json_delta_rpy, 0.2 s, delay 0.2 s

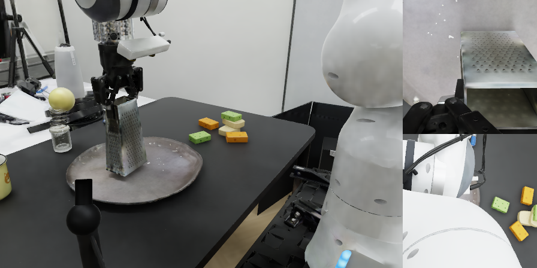R 554 -47 170, -1 -1 -100, -7 100 -1, 69. Camera -17 438 427, 52 -75 -40, -82 -57 1

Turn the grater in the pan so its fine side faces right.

{"arm": {"position": {"x": -1.2, "y": -7.1, "z": 0.0}, "rotation": {"roll": 0.0, "pitch": 0.0, "yaw": 11.5}, "grip": 0.33}}
